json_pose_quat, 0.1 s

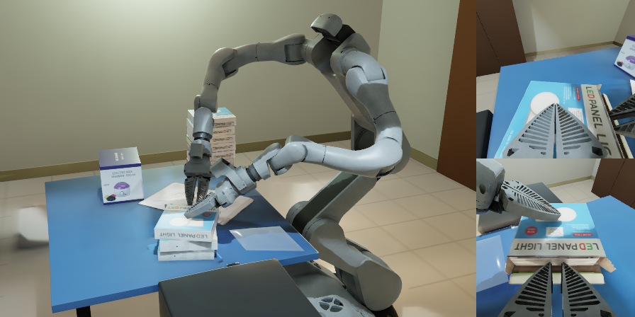R 557 96 99, 30 62 -72, 90 -44 0, 16. L 605 205 126, 77 -28 -57, -34 -94 0, 0. Camera 970 1691 872, -32 -88 -34, -94 34 0
{"right": {"position": [0.557, 0.096, 0.099], "rotation": [0.197, -0.787, -0.493, -0.316], "gripper": 0.016}, "left": {"position": [0.605, 0.205, 0.126], "rotation": [0.080, 0.873, -0.152, 0.457], "gripper": 0.000}}

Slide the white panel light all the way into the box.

{"right": {"position": [0.560, 0.104, 0.101], "rotation": [0.198, -0.787, -0.492, -0.316], "gripper": 0.018}, "left": {"position": [0.603, 0.205, 0.124], "rotation": [0.080, 0.874, -0.152, 0.455]}}
